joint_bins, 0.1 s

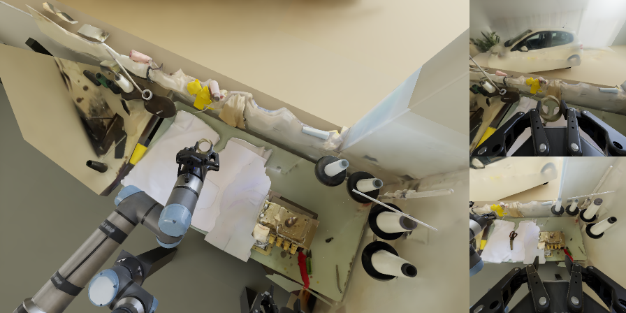R joints 97 -113 75 -80 -93 6, 341 -172 603, 46 0 -89, -1 -100 0, 61. L joints -98 -87 -108 -22 109 -13, 611 202 413, 79 22 -57, 26 -97 -2, 49. Camera 449 6 1215, 21 11 -97, 44 -90 0

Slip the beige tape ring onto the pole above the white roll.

128 128 128 128 128 128 179 140 127 133 125 118 135 25
